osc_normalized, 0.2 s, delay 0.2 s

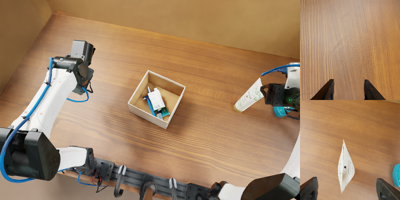R 381 -343 248, 64 16 -75, 26 -97 1, 63. L 281 351 169, 23 43 -87, 97 -13 19, 34. Camera -19 -14 832, 40 11 -91, 25 -97 0

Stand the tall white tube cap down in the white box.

[0.038, 0.007, -0.059, -0.002, -0.005, 0.001, -0.32, 0.000, 0.000, 0.000, 0.000, 0.000, 0.000, 0.28]
